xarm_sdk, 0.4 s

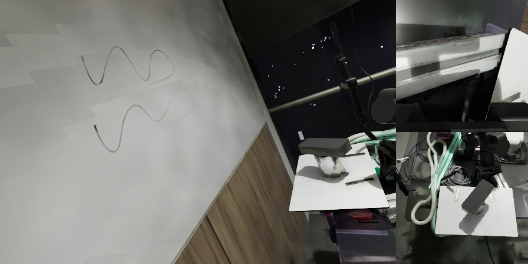R 192 38 31, 46 13 -88, 86 18 47, 27. Camera 237 611 413, 60 -78 -16, -75 -49 -44
arm.set_servo_cartesian([192.3, 37.6, 30.8, 151.8, -1.4, 102.8])
arm.set_gripper_position(312)

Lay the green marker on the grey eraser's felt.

arm.set_servo_cartesian([201.5, 41.0, 24.3, 150.8, -1.7, 103.0])
arm.set_gripper_position(308)
